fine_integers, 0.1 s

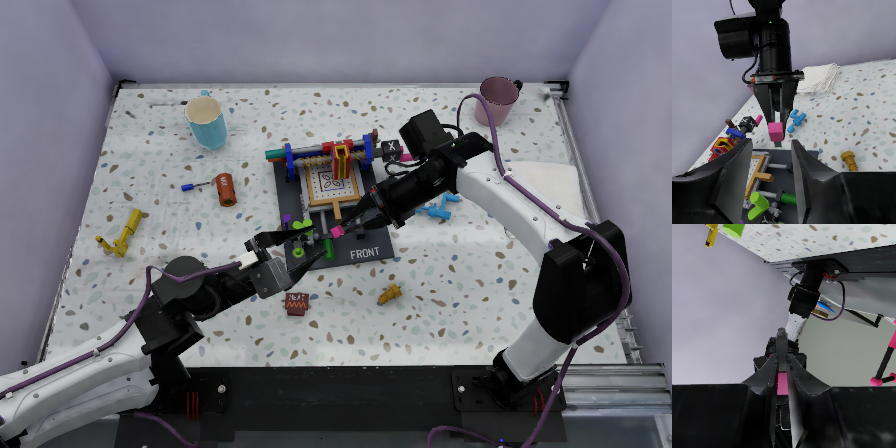R 229 -12 212, -17 77 -62, -79 -48 -38, 10. L 175 41 266, 45 -88 13, -79 -46 -41, 36. Camera -168 10 949, 48 0 -88, -1 -100 0
22894,-1156,21225,-21232,9571,6782,951,17540,4104,26589,12970,-12426,19311,3577

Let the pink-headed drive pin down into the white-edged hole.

22675,-840,22427,-20828,9018,6935,0,17531,4141,26621,12964,-12421,19318,3600
